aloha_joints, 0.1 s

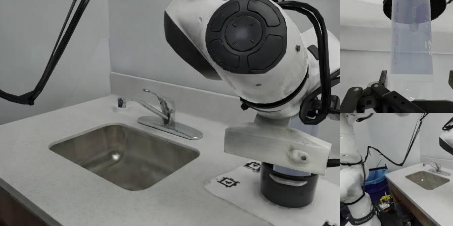R joints -32 6 -3 -125 102 145 -125, 600 -314 347, 88 7 -46, -8 100 -1, 87. Camera 41 -448 530, 76 56 -33, 59 -81 0
[-0.553, 0.097, -0.047, -2.180, 1.779, 2.531, -2.176, 1.00]

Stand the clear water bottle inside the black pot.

[-0.566, 0.023, -0.062, -2.237, 1.706, 2.517, -2.110, 1.00]
